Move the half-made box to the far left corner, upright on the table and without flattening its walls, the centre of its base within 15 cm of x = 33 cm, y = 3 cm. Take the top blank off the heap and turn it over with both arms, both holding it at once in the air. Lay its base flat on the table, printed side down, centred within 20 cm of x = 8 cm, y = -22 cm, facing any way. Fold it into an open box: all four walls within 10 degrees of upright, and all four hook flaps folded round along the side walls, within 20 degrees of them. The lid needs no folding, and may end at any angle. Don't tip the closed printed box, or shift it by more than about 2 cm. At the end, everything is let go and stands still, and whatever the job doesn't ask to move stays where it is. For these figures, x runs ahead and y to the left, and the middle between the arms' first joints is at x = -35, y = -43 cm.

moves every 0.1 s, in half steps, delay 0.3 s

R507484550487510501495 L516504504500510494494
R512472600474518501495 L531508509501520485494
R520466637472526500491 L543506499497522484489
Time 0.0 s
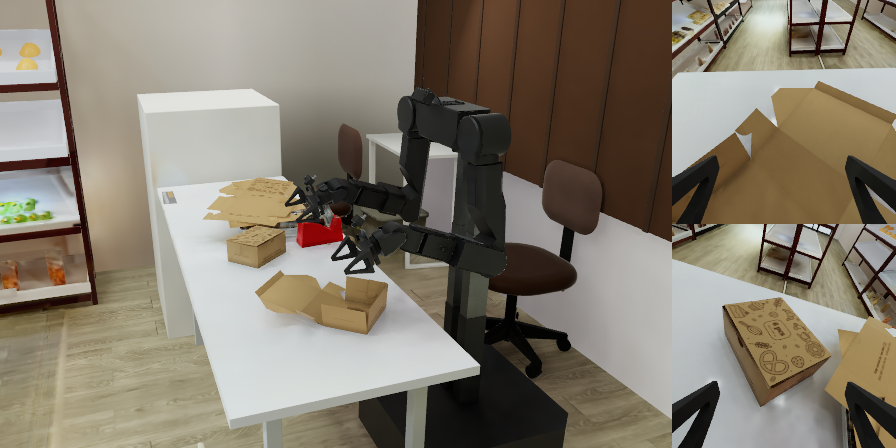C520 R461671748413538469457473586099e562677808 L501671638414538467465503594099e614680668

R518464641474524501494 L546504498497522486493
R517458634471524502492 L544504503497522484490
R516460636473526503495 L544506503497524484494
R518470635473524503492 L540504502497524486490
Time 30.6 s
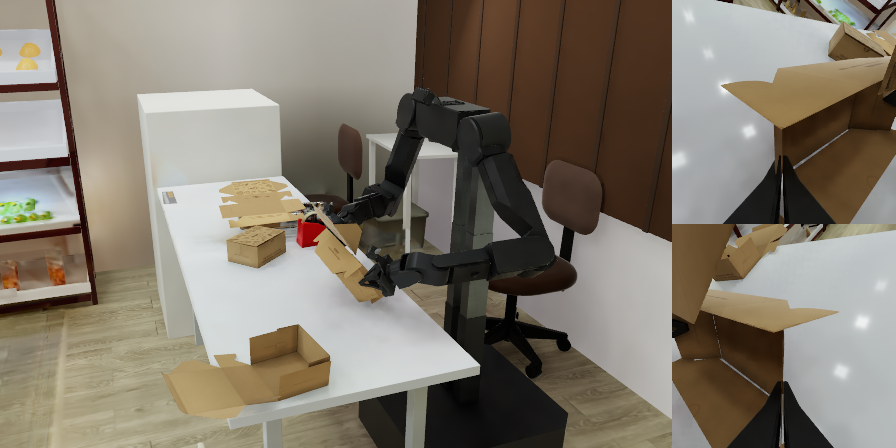C520 R496684693465546419425538554001e537672804 L516686642421548539520459589001e630655625

R470514478521506461499 L475496487506498460499
R468518482523506461499 L475500487508498460499
R474526484525506460499 L475508487507498458499
R474526484526504458499 L475514487508496456500
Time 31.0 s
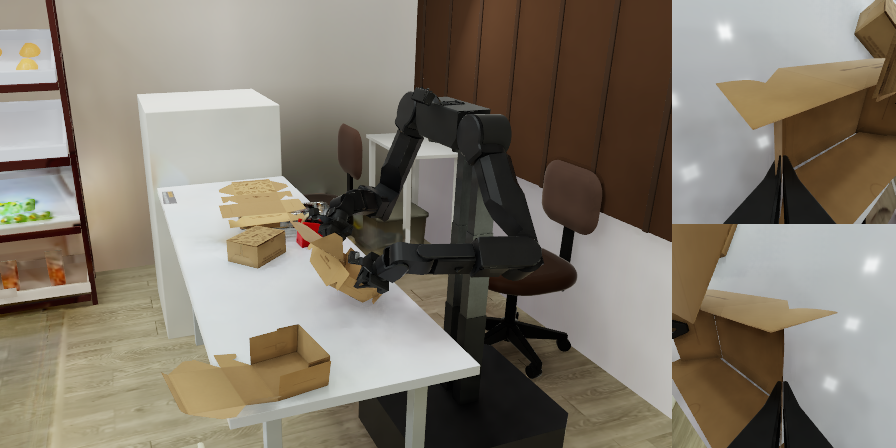C520 R493684689480566427440551562001e530672793 L513687639440568542501449586001e620654621

R473534488526504458499 L474518490510498457499
R471538491528504459499 L473522492510498457499e413466474
R482530491535506479499e434450454 L477514500491496467499e430458470
R490514486539506499499e426440451 L485502501468498477499
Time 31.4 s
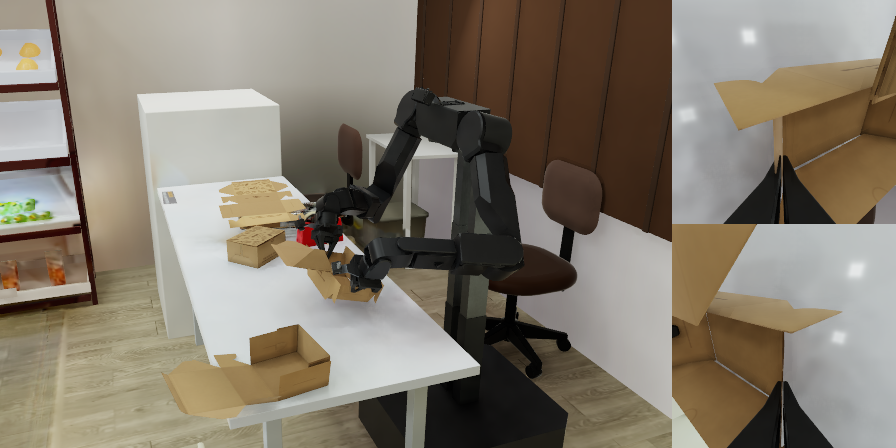C520 R491688685500580440458555572001e522668781 L511690636465582545482447583001e607651617

R495504485541498509499 L489492507463500484499
R491510490543500510499 L486490516467502486499e442462483
R487520495545502510499 L479490516464502487499e429456484
R489520494545502510499e447420429 L482490515463504484499
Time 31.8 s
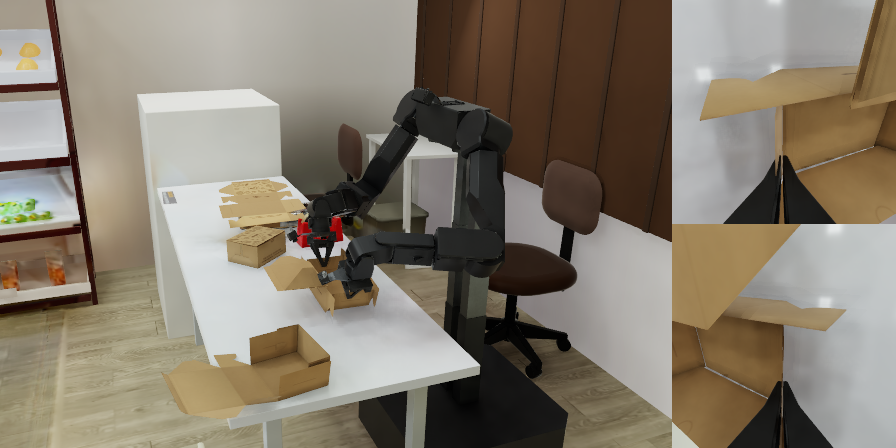C520 R491691682509591459467541585001e511660770 L509694636485592535468462586001e593646613

R488518493541502511499e455418426 L483498513464504487499
R480516501539500515499 L478504520469502491499
R485518507525504507499 L486504514483502494499e452474504
R487516512512504502499 L490504509e474478497
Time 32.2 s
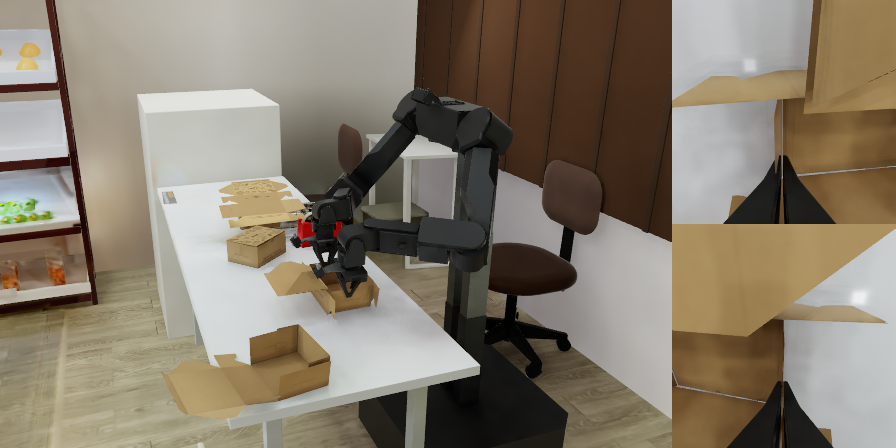C520 R492693678503599486465514593001e502648756 L508694638498599510464489593001e582640612

R486508516504504500499 L495502502
R486506514 L493498502
R486506514 L493498502
R486506514 L493498502
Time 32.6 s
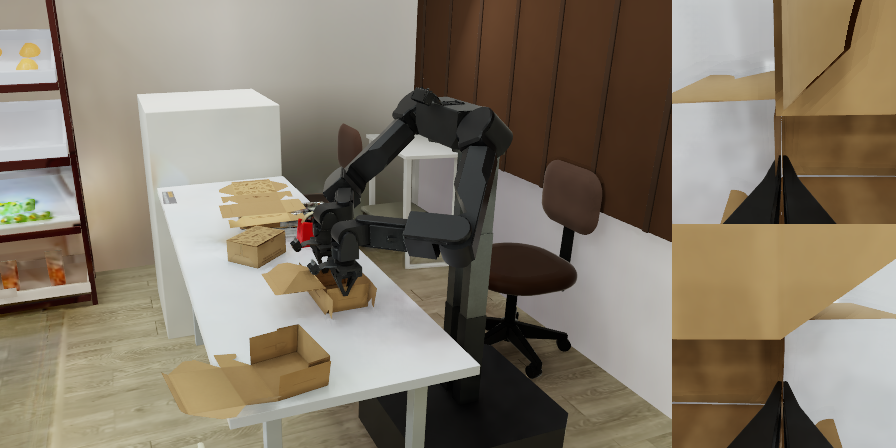C520 R491694677498600498464501593001e500641748 L506695640502600500465500594001e574636612

R489506513 L495500502
R491506514 L497502503
R492506510 L495500502
R492506510 L495500502
R492506510 L495500502
R492506510 L495500502
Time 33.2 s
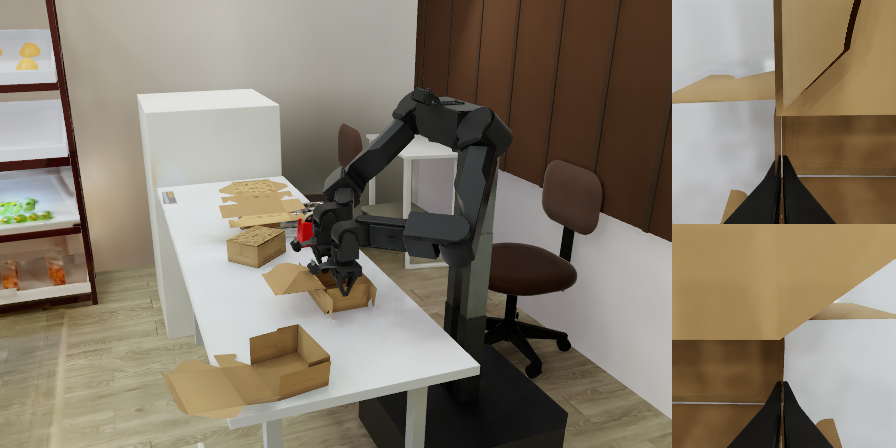C520 R491694677499600499464501593001e500641748 L506695640502600500465501594001e574637612

R492506510 L495500502
R492504510 L497500503500500500521
R493504508 L497500503500500500521
R493504508 L497500501499500502515
R493504508 L500500494
R493504508 L501498492
R493502506 L501498492
R493502506 L502498494
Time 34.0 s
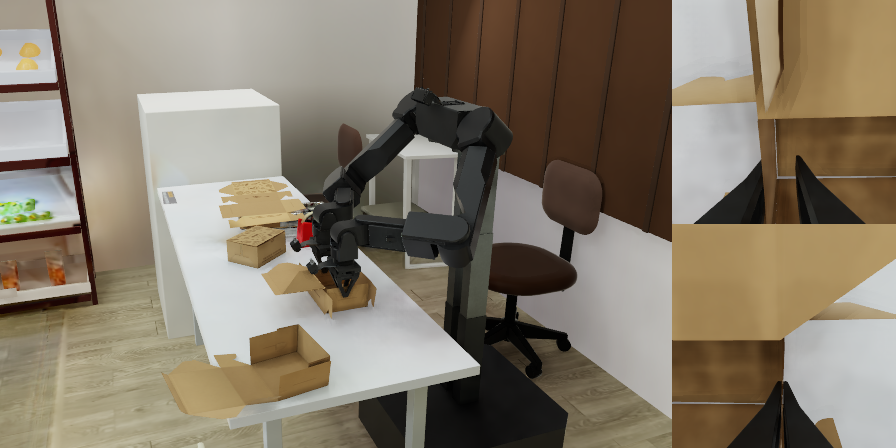C520 R491694677499600499464501593001e500640748 L505695642501600500465500594021e574637612

R493504506 L507456492503500510500
R493504506 L512414490506500519500
R493502506 L543414488518502532490
R493502506 L570438496529508538490e638466449
R493502506 L605472494532508535484e675466458
R493504506 L610478485529508536490
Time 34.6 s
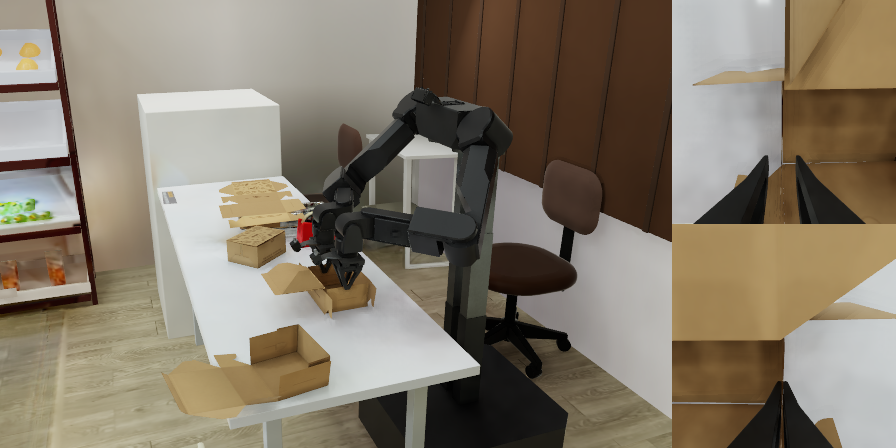C520 R491694677499600499464501593001e500640748 L506685639491600504465494593019e581634609

R493504506 L602506495533510538500
R493502506 L598538494527512536500
R493504506 L568576500525506518500
R493504506 L536602496520502503500
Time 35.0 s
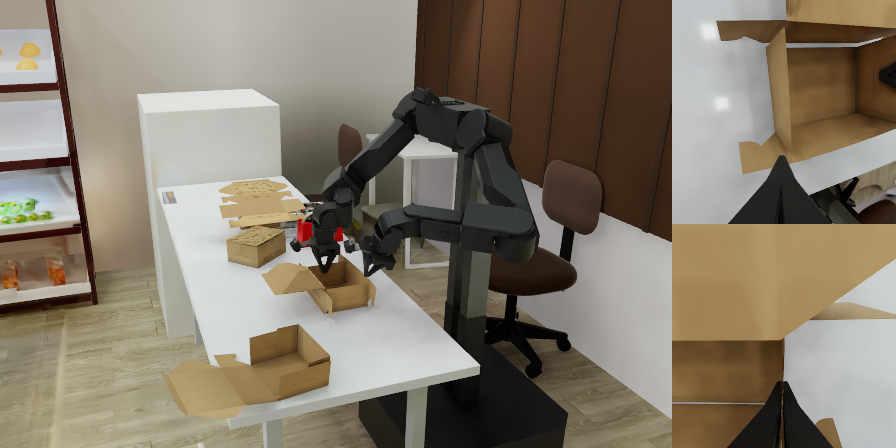C520 R491694677499600499465501593001e500640748 L522679639463588529479462590000e611628602

R493502506 L479578499518500504500
R493502506 L463566497511498498500e471574528
R493504506 L439534486e456560520
R493504506 L418504480503496503500
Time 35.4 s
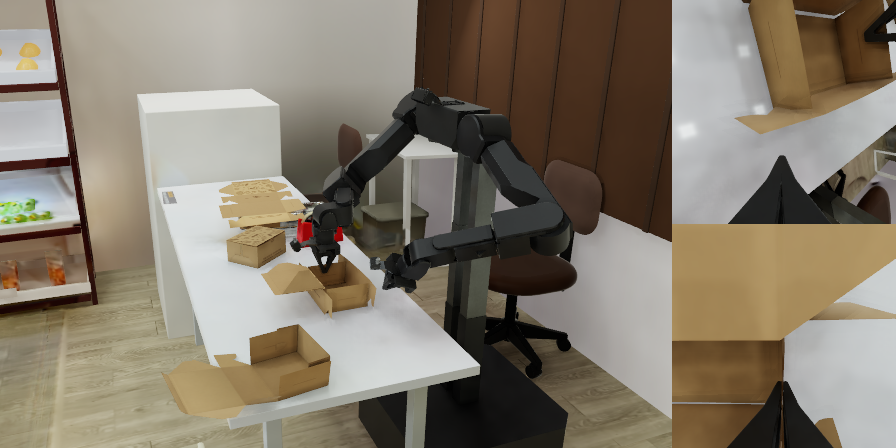C520 R491694677499600499465501593001e500640748 L533691640453576546493445583000e626626604

R493502506 L418490485
R493504506 L428496499
R493504506 L446496519
R495504507 L456492526
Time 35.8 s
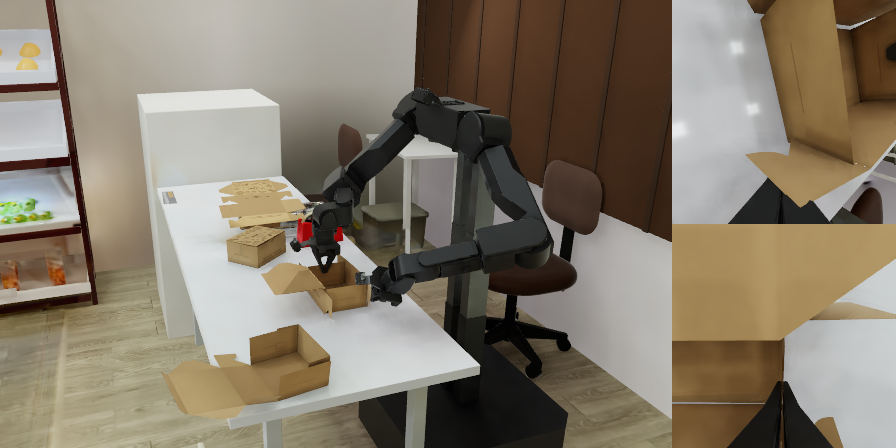C520 R491694677499600499465501594001e500640748 L522697638454574548492442581000e618637607

R493502506 L471470487505500491500
R493504506 L473446452508502484500
R493504506 L458438418507496481500
R493502506 L456444407508494477500
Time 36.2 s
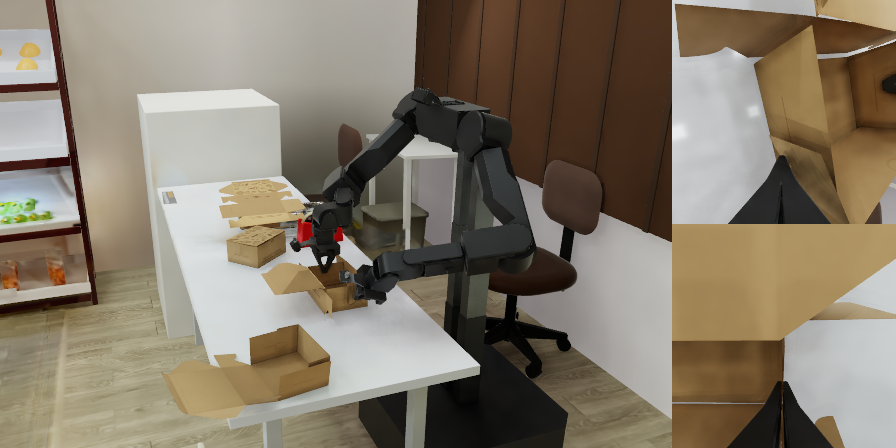C520 R491694677499600499465500594001e500640748 L513696640456575549491442581000e610640608

R495504507 L448458410510494474500
R493502506 L437468417510494472500
R493502506 L420498445511496481500
R493504506 L414524462508496490500
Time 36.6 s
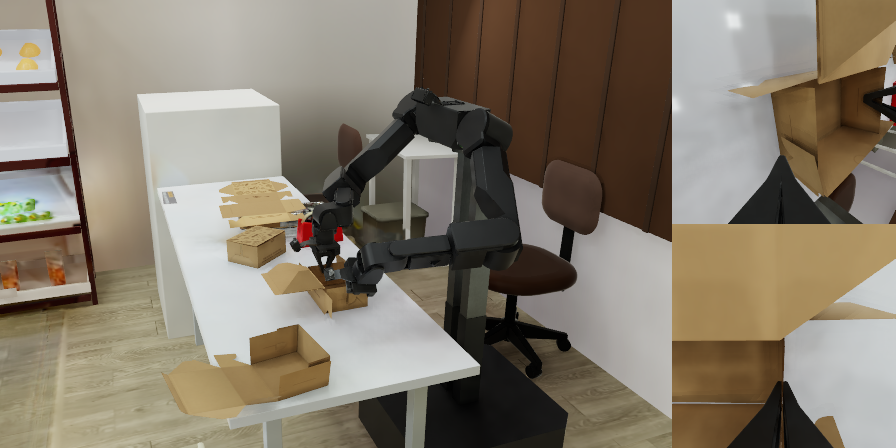C520 R491694677499600499465500594001e500640748 L508685626470578554482439578000e599635606

R493504506 L430556483503494491500e397488526
R493502506 L441568499502494494500e408490530
R495502507 L467568526
R493504506 L482570549
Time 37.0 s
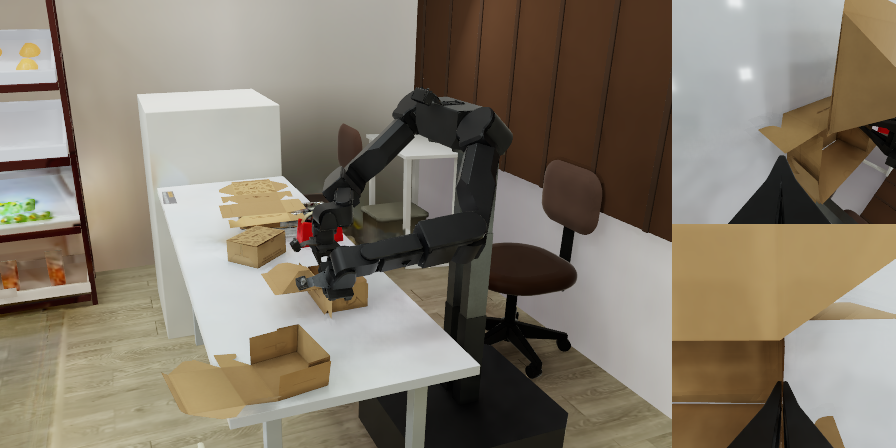C520 R491694677499600499465500594001e500640748 L493685616478579558475438575000e580632608

R493502506 L520544554
R493502506 L554526550
R493504506 L564500545
R493502506 L554484539e566492471
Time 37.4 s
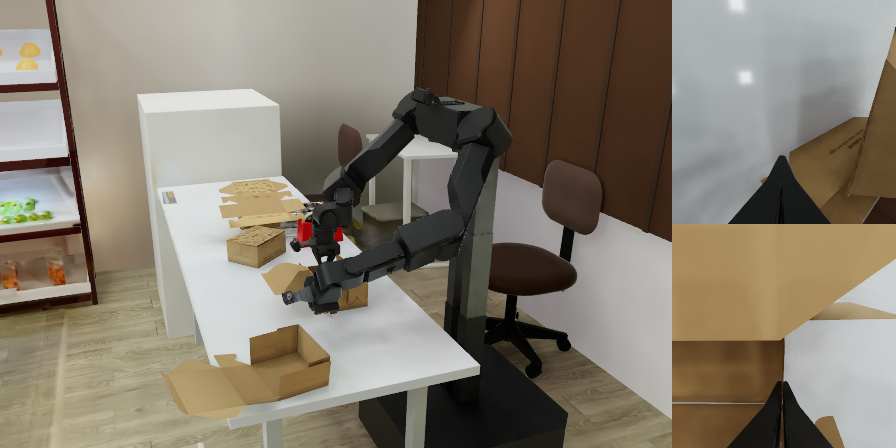C520 R491694677499600499465500594001e500640748 L486696620477579557472438574000e570633612

R493502506 L534478551502504505500e546488479
R493502506 L532486559499508502500
R493502506 L526484557504506501500
R493504506 L525484548504506500500
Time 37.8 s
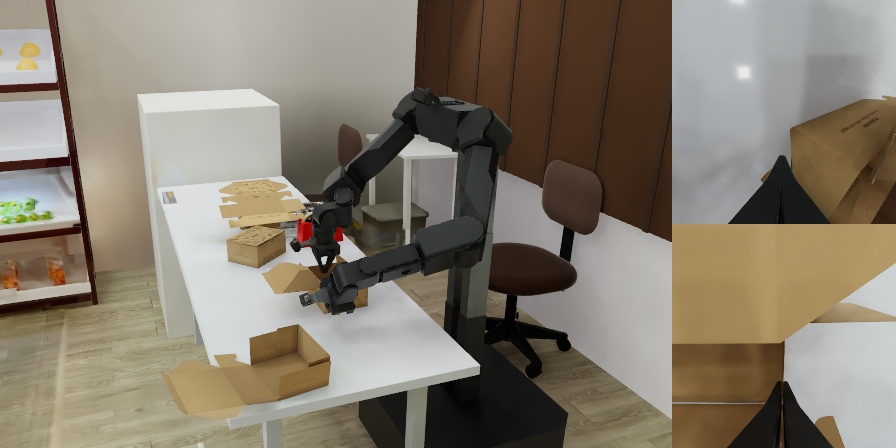C520 R491694677499600499465500594001e500640748 L496698627477579557470439573000e581636609

R493504506 L529458515491504497514
R495502507 L540434491477502492508
R495502507 L534430495463506491523
R493502506 L515432518458506493516
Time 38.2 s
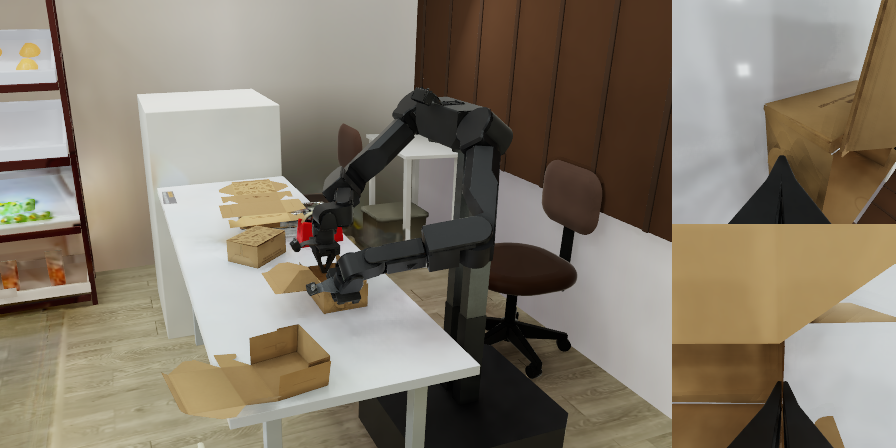C520 R491694677499600499465500594001e500640748 L501695635479580557470440574001e586634607

R494502504 L501444549460510492530
R496504505 L503458556462512488521e437456498
R496504505 L494474551464510489532e421456505
R496504505 L489482543462512488523
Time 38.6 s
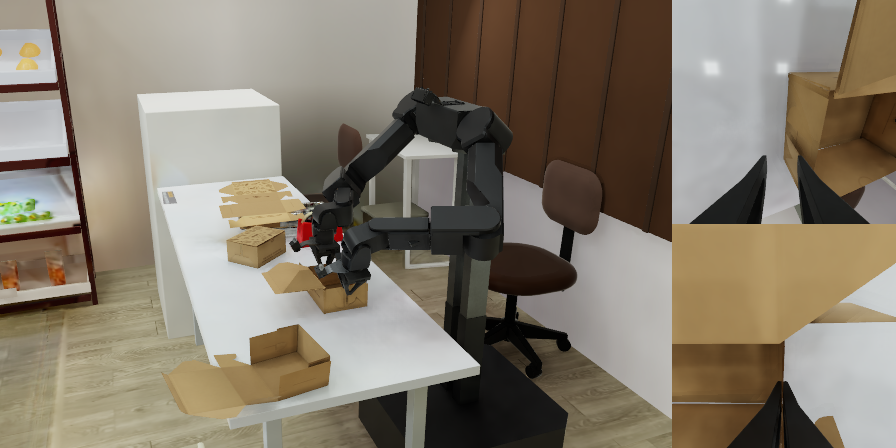C520 R491694677499600499465500594001e500640748 L508685631488594531462467586028e587626603

R496502505 L493494536482510491512
R496502505 L494498528498508499500
R496502505 L501498509
R496504505 L502498505
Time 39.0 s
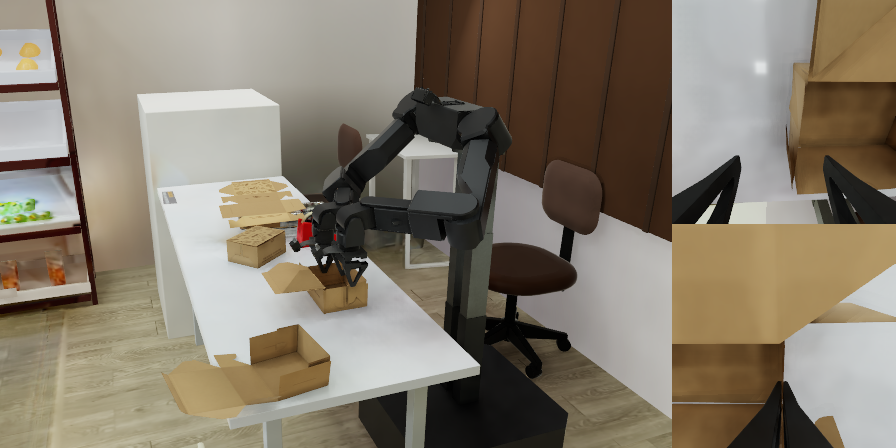C520 R491694678499600499465500594001e500640748 L507681637498600505463495593064e575619603

R496502505 L504498506
R496502505 L503498503
R496502505
R496502505
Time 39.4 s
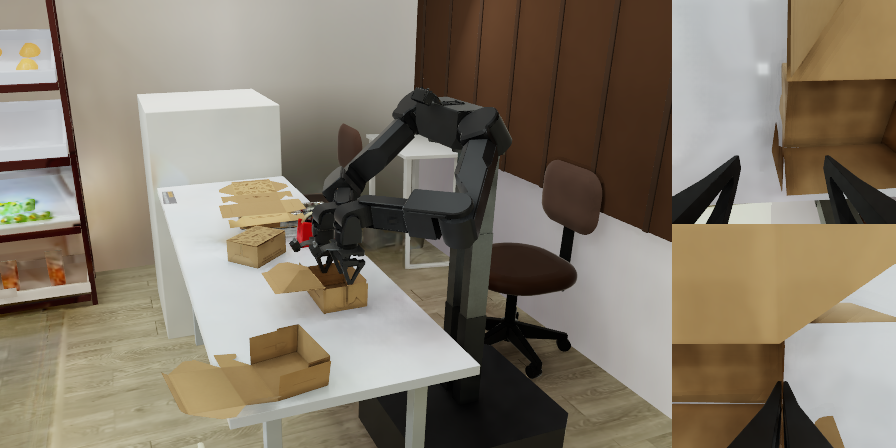C520 R491694678499600499465500594001e500640748 L506681639498600504465495594065e573619604

R496502505502502501521 L502522501496500499500
R496504505502502501521 L499542502492500497500
R502460501492500505515 L500554504493500495493
R515412488482498508500e463450514 L498556510496500494493e473510516
